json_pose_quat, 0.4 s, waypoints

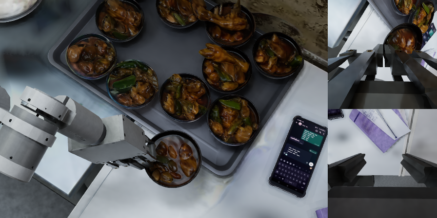R 406 -474 178, 3 1 -100, 0 -100 -1, 74. L 412 -4 130, 20 -25 -95, 60 -73 32, 3. Camera 236 -162 1043, 29 19 -94, 55 -84 0
{"right": {"position": [0.406, -0.474, 0.178], "rotation": [0.006, -1.000, -0.002, -0.014], "gripper": 0.074}, "left": {"position": [0.412, -0.004, 0.130], "rotation": [0.152, 0.929, 0.333, 0.054], "gripper": 0.003}}

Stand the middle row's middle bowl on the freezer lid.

{"right": {"position": [0.405, -0.474, 0.178], "rotation": [0.005, -1.000, -0.002, -0.014]}, "left": {"position": [0.402, -0.011, 0.105], "rotation": [0.160, 0.927, 0.334, 0.056], "gripper": 0.000}}
